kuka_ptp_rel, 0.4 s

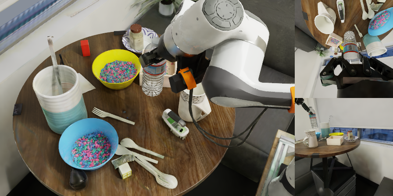R joints -17 -34 28 -129 -10 126 46, 502 71 284, 51 -30 -81, 51 86 0, 60. Camera 222 640 888, 30 -56 -77, -88 -48 0

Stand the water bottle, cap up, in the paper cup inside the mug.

PTP_REL {A1 1.62, A2 -5.74, A3 -4.84, A4 -3.35, A5 0.66, A6 -2.22, A7 -4.10}
GRIP(19.4)
